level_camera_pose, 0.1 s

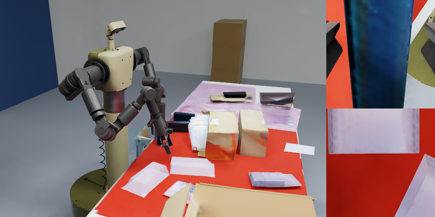R 39 781 1494, 37 93 -5, -12 -1 -99, 78. L -34 845 1856, 0 100 -1, -99 0 -15, 57. Camera 896, 0 34 94, 100 0 0
R510695624537593495488499401078 L491711714500600499401500485057

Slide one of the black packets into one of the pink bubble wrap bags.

L491711714499600500401499485017
